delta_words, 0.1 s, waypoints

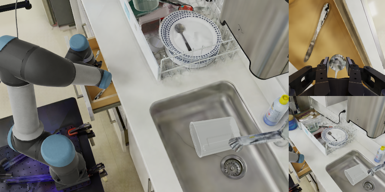R -262 1457 1007, 4 98 22, -99 1 15, 33. Camera 1419, 0 86 50, 100 0 0

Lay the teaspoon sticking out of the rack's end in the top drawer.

R right 10 down 26 away 4 cw 12 close 33
